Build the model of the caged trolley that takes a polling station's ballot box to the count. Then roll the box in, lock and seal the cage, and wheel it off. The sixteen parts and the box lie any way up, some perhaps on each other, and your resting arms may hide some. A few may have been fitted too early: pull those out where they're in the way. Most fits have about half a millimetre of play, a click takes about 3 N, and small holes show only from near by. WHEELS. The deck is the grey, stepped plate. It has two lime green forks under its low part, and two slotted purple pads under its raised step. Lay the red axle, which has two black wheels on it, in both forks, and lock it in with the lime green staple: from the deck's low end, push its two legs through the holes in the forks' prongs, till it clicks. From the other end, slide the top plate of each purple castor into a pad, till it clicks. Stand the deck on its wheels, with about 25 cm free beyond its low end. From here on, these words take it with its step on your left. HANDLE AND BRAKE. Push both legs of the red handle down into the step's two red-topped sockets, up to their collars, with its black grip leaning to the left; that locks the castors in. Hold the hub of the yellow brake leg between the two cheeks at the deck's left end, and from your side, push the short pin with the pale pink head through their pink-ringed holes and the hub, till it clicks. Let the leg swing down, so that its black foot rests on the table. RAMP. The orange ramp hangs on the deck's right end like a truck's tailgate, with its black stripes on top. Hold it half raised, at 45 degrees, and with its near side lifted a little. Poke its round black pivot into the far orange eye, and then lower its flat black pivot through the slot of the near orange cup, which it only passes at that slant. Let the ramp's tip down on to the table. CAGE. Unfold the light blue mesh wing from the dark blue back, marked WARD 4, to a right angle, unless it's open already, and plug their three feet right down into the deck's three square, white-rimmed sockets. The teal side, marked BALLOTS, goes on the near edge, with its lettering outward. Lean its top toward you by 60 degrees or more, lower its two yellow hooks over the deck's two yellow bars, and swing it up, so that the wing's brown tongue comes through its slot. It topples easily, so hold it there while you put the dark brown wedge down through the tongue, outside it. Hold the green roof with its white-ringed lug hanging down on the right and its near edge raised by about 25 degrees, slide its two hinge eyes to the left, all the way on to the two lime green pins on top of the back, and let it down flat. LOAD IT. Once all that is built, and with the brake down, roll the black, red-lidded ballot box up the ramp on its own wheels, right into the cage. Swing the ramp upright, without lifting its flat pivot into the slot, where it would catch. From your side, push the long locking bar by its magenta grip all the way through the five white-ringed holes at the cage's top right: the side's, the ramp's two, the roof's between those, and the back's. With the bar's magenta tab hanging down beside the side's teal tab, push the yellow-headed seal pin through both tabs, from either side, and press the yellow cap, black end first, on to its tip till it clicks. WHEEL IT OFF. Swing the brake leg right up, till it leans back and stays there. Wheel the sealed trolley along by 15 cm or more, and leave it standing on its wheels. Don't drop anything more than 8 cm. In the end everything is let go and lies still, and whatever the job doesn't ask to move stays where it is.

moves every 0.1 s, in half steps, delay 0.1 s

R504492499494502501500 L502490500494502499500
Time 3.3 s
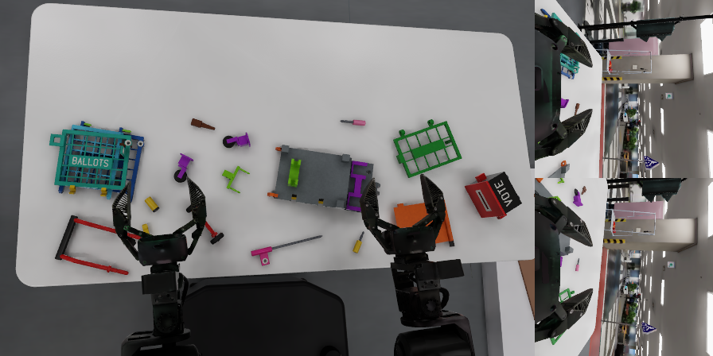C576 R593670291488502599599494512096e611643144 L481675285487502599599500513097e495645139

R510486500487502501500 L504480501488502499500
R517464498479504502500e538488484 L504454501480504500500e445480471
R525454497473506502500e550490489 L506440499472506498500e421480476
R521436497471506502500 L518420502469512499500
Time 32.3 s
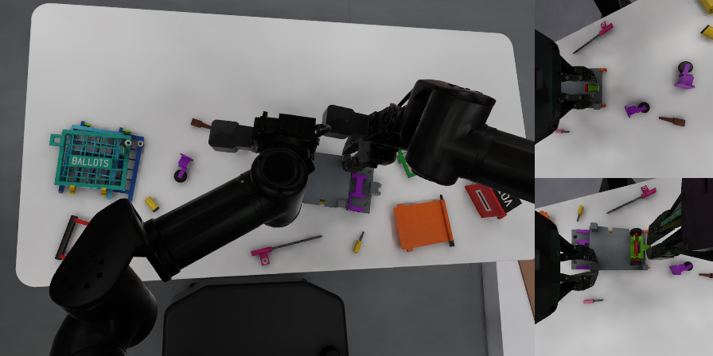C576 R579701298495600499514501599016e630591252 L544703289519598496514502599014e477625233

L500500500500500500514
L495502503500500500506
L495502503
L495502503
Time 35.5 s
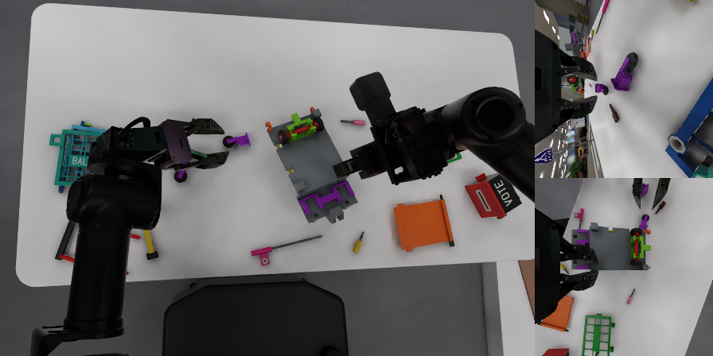C576 R573687289497600505594501533016e637605245 L515702304577559525469500595040e469644203

R492500480500538500490 L494502499
R492500482500538500490e525500487 L498502498
R490502479500536502490e523494491
R493500484502536500490
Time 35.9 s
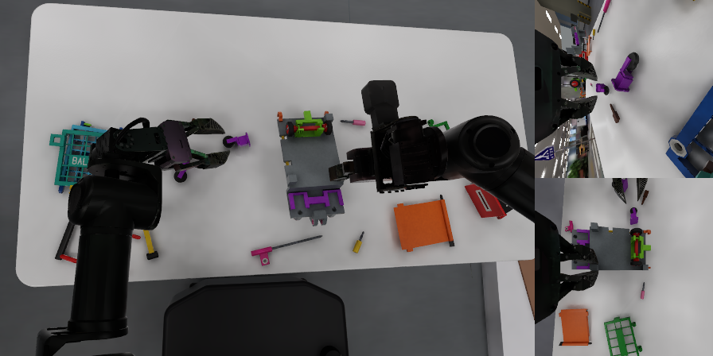C576 R571687285498600505600502508016e641608242 L515702304577559525469500595040e470645203

R493500484500538498490
R490504479500536500490
R488504481500536502490e507500495
R490504481500538502490e506494499 Le512504503
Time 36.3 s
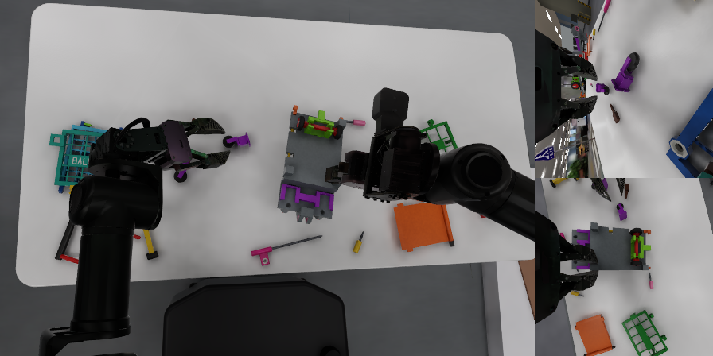C576 R568688282499600505597502477016e643610240 L515702304577559525469500595040e471645203

R493504486500538498490 Le512504503
R493504484500536498490
R488508479500536500490
R486508480500536502490e490500506 L498504500
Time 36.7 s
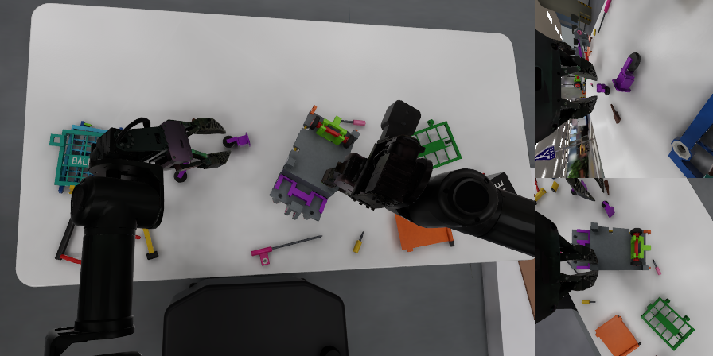C576 R568689280502600506588501453016e643611239 L515701304577559525469500595040e472645203

R485510482500536502490e485494511
R492508490502536498490
R490508490502536500490
R489512483500532500490
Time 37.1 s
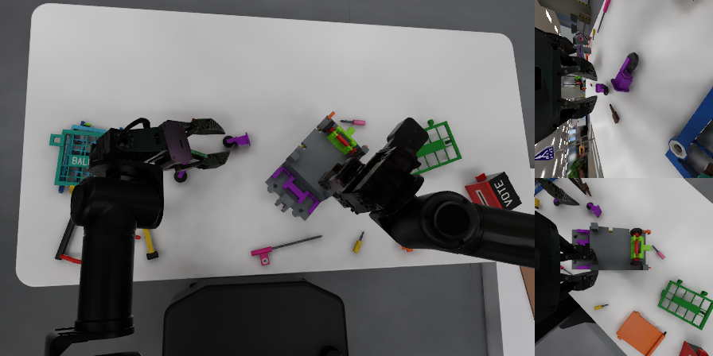C576 R566692277503600505570502428016e640612240 L515702304577559525469500595040e472645203

R491508486498522500490e482492515
R492508490498520500490e482484518
R496504501502524498490
R494504499502518500490
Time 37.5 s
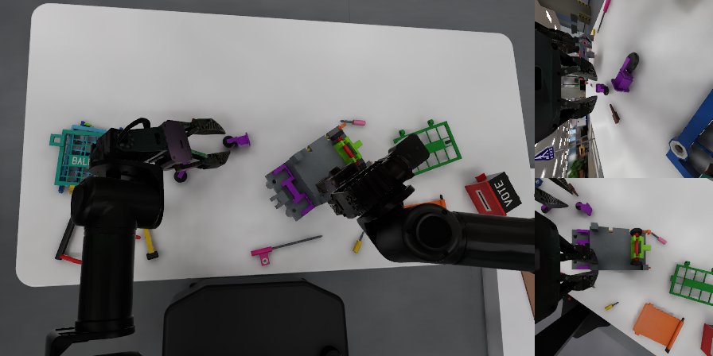C576 R565693275504600504555501417016e636613242 L515702304577559525469500595040e472645203

R495506495500514500490
R497506495500514500490e486484515
R497504497500508500490e491480514
R500494508
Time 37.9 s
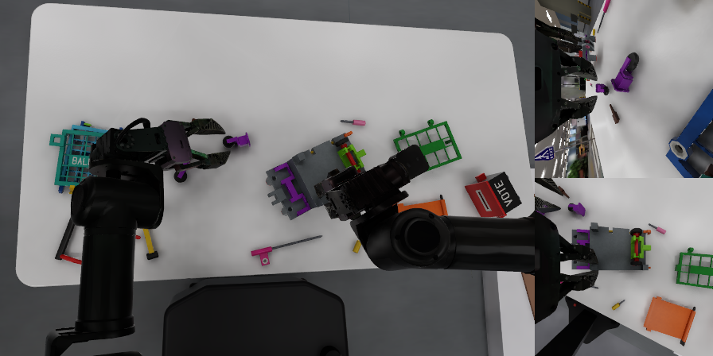C576 R564695273504600502547500412016e634613243 L515702303577559525469500595040e472645203

R498494508
R497496503
R499496504
hold
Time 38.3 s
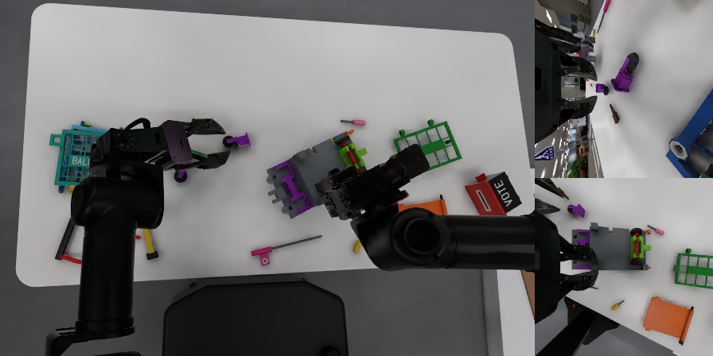C576 R564695274504600503547501412016e634612244 L515702303577559525469500595040e472645203

hold
hold
hold
L498498500
L498500502
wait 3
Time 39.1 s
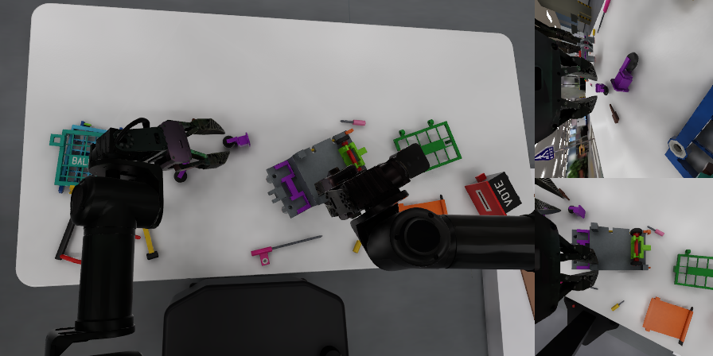C576 R564695274504600503548501412016e634612244 L515702304577559525469500595040e472645203

hold
R498506500 L504502501
R498512500 L510506502
R496524501502500500490 L520514504
R496530499e493500503 L525518506500502500500
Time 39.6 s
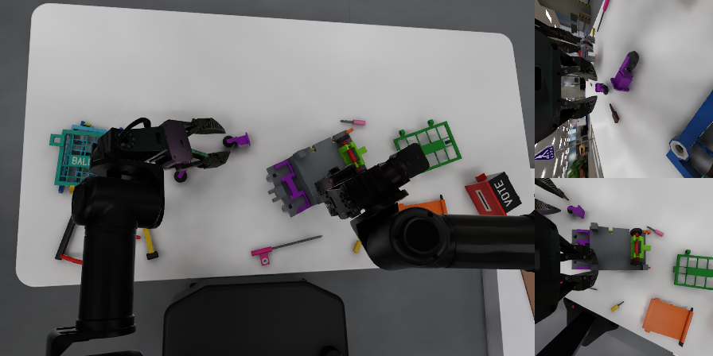C576 R564696275504600505548502412016e633612244 L516703304576559525468500595040e473645204

R497524495e495496505 L521512505
R500512500 L518510504
R498508502 L516510503
R498510500 L516512502
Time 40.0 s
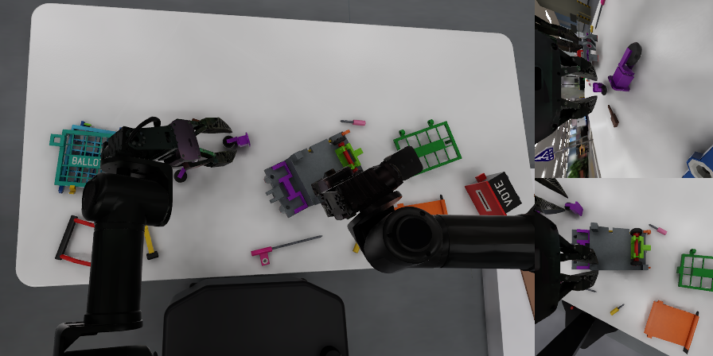C576 R564699275504600505548502412016e633612244 L519705305577559525469500595040e475645205

R498512498 L514512503
R499510496 L510508502
R499508496 L510508500
R499506496 L512508503
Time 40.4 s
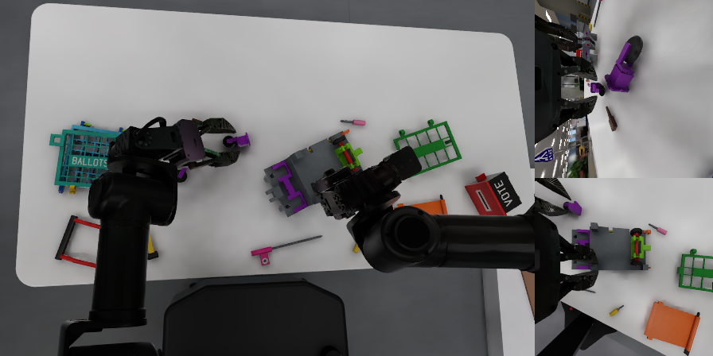C576 R564700275504600505548502412016e632612244 L521707306577559525469500595040e476645206

R497504495 L512506501
R497504495 L506502499498502500460
R499504496 L502502498498502500460
R500504498 L502502500500500500469
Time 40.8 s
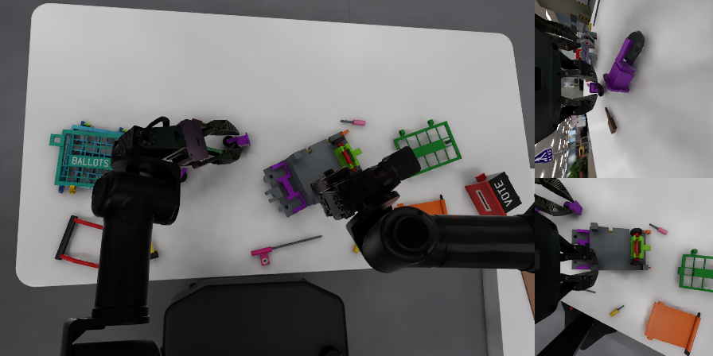C576 R563700275504600505548502412016e632612244 L522707306577559524470500595026e476645207

L502504498500500500480
L503502497500500500480
L503504497500500500480
L503502497
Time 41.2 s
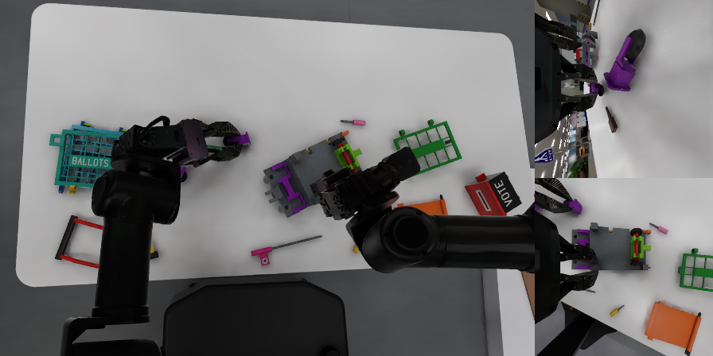C576 R564701275504600504548502412016e632613244 L522707306577559525470500595021e476645207

L500502498
hold
hold
L498492500
L498484500
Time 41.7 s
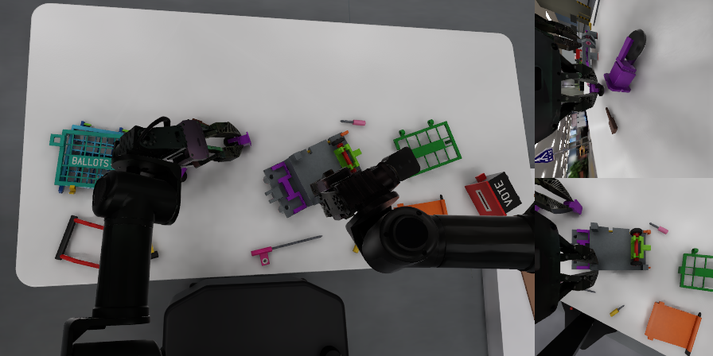C576 R564701275504600504548502412016e632613244 L523707306577559524469500595021e476645207

L488472506500494500490
L477466511500488502490
L459474518500478502490
L448480523500472502490
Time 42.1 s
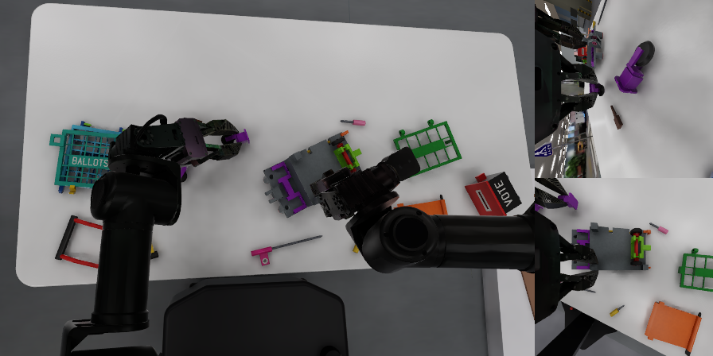C576 R564701275504600504548502412016e632613244 L520703307575560528464501593021e476646204

L435490524500466502490
L434492528500464502490
L435496526500462502490
L436492529500462502490
